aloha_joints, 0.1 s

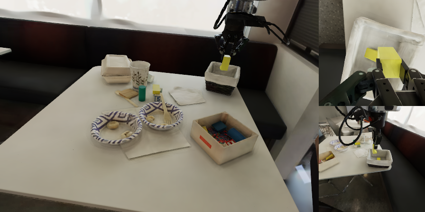R joints -34 30 -9 -103 5 133 19, 493 -433 156, 0 0 -100, 90 44 0, 30. Camera 312 409 397, 43 -73 -53, -84 -54 6
[-0.585, 0.518, -0.149, -1.796, 0.095, 2.320, 0.330, 0.33]

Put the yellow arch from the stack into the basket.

[-0.581, 0.607, -0.141, -1.789, 0.107, 2.417, 0.331, 0.00]
